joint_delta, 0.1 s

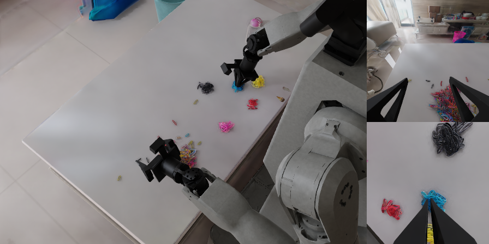R joints -51 -67 91 104 -49 -42 18, 437 -268 23, 8 28 -96, 84 -54 -9, 5. L joints -31 4 2 -126 5 26 0, 446 237 158, 93 -2 -36, -2 -100 2, 89. Camera 21 564 1209, 34 -40 -85, -76 -65 0

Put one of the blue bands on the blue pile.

R500500500500500500500513 L501499497499498502498499
